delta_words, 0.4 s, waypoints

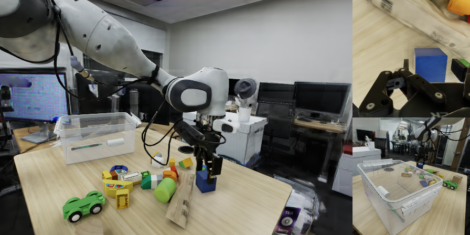R 111 323 507, -1 100 -1, -32 1 95, 74. Camera 371, 1 24 97, 100 -5 0

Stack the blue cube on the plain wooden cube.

R right 7 down 9 away 1 tipright 1
